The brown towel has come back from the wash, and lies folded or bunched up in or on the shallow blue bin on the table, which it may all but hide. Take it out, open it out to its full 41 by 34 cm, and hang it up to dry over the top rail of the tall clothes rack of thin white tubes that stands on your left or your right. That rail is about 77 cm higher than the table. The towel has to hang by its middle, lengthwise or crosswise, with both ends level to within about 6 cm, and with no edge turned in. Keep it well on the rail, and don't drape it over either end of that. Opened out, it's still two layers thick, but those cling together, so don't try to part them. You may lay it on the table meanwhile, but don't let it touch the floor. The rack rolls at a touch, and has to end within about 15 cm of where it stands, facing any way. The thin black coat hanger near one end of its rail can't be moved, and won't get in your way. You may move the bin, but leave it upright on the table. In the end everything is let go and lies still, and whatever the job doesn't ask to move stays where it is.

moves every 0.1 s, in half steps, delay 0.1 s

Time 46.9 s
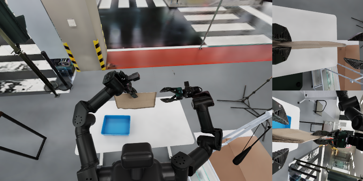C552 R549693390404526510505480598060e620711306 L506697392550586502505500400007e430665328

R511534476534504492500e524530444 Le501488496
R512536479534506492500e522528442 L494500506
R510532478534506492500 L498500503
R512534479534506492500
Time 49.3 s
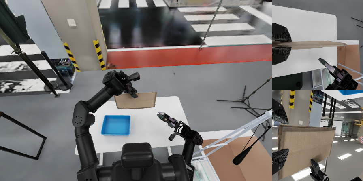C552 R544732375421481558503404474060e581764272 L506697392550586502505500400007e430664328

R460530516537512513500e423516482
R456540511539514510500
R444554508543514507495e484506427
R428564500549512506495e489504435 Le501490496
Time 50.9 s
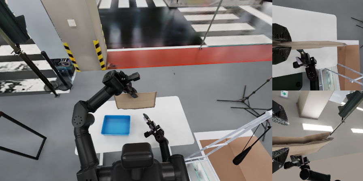C552 R518756382439432541504446416056e564767276 L506697392550586502505500400007e430663327

R486510503508502503500e512496525
R481516499506500499500
R488510499
R494504501
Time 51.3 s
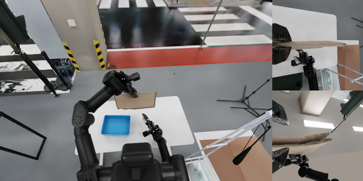C552 R516757383441430539503450414056e565767280 L506697392550586502505500400007e430663327

R496500499
R496500499
R497500498
R497500498
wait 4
R487468498
R472436498
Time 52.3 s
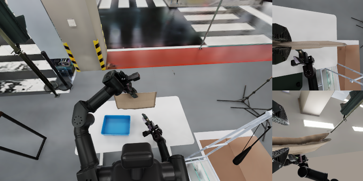C552 R515756383440430540503449414056e565767279 L506697392550586502505500400007e430663327

R468418493503498502500
R468418493e537498491
R468422493e549494499
R461432486501494498500
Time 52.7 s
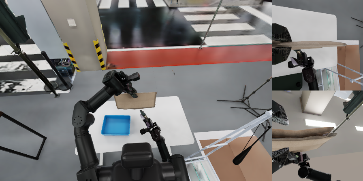C552 R509740383441429540503449414056e567767276 L506697392550586502505500400007e430663327

R468446490
R479462495
R482472498e530492513
R481470497e534492518
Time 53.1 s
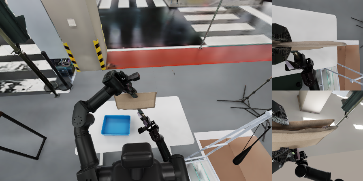C552 R504731382442429540504449414056e571767276 L506697392550586503505500400007e430663327

R476470493
R477470494
R476470496
R475468495e518492519
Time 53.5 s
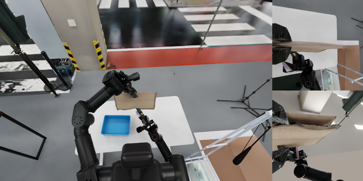C552 R501726382441430540503449414056e575766278 L505697392550586503505500400007e430663327

R481474492e519492518
R489480491506496499500
R496484495 L501504498
R501484498 L501504498
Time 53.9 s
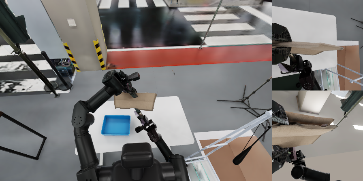C552 R498725382440430539504448414056e576765279 L506696392551586503505501400007e430662327

R502484497 L501506498
R502484497 L501506498
R501486498 L501506498
R501488498 L499506497
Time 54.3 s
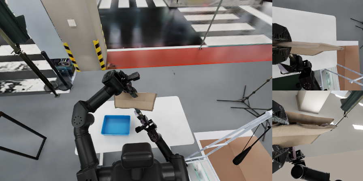C552 R498724382440430539504449414056e577765280 L506696392551586503505501400007e430662327

R501490498 L499508497
R503494499 L499510497
R503494499 L499512497
R502496501 L499512497
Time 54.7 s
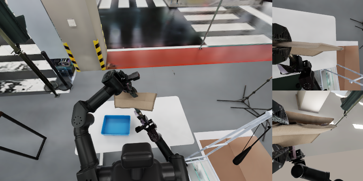C552 R498724381440430538505449414056e577765280 L506695392551586504505501400007e430662327

R502496501 L499512497
L499512497
L501512496
L499512494
L499512494
L499514494
R516524501 L501514496
R532548502 L501514496
R539566514 L498514496
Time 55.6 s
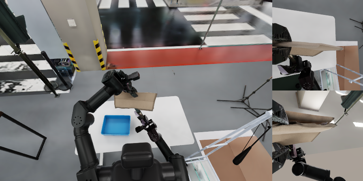C552 R501725380441427535507452412057e577765281 L506695392551586503504501400007e430662327

R535576519495502497500 L494512501
R525568527493502496494e515492520 L494506501501498503494
R515562534492502494494e513490528 L497500501506500502494
R504556534494498494493 L500498500513500502494
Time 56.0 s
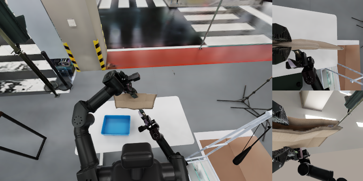C552 R507731384443426536505453412053e578764283 L506697392550587503505501400007e429663327

R504554537493498496495 L499498497518500502494
R505552539491498496495 L503502492523502501494
R506550538491498496500 L503502492531502501494
R508550539493500496495 L502504489535502502494
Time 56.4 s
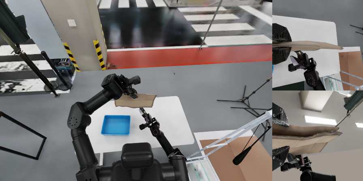C552 R510736392442427536506452412047e576762291 L505698392548585519505519402007e423665325

R508550539493500496500e496486538 L503504488537502503494
R503542524493500496500e504488527 L502502489521502502494
R494538506493498493500 L503502492522502500494
R494534498493498496500 L500504500533500501494
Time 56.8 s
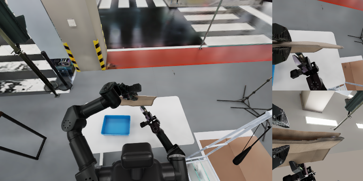C552 R511738397442427536505453412044e575760296 L505698392547580536505538408007e415669324

R497534501493498496500 L503508492537502503494
R496532499493498496500 L503508492538504504494
R494532498493500496500 L501508496539502502494
R497524498495500497500 L501512496538502501494
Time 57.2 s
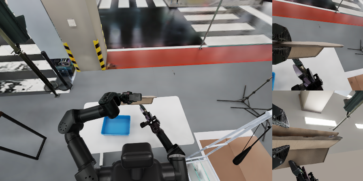C552 R511741397441428537505452413044e576760297 L505700391546568557504563422007e409675322

R500516500e512496503 L502512497538502501494
R500508500e513494506 L501514498538502501494
R497504498 L502516497537502503494
R500500500 L501520498537502503494
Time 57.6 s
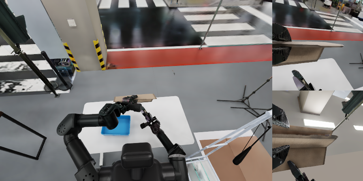C552 R510743397440429537505450413044e577759297 L505701392546550573503582442007e405682321

L502514497522502503494
L501516496518502502494e492506494
L499506504528500502494e490508493
L500512500525500502494
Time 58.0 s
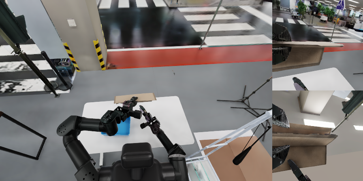C552 R510743397441429538505450413044e577759297 L505703393546536581501591459007e403686320

L501514498521500502494
L500508500513500502494
Re511494505 L498508499507500500494
Re511494505
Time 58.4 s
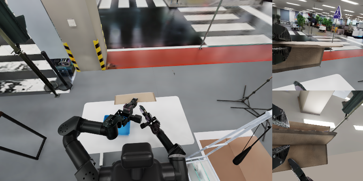C552 R511743397441428538505450413044e577759297 L506705392545528585501595469007e402688320

R497502498 Le497492498
R500500500 L500496500e498490496
L501490503
L499494502
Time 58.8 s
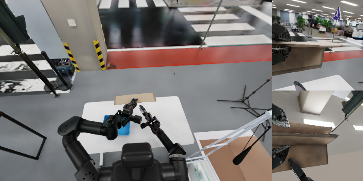C552 R511743397441429537505450413044e578759298 L506705392545527585501595469007e402688320

hold
hold
hold
hold
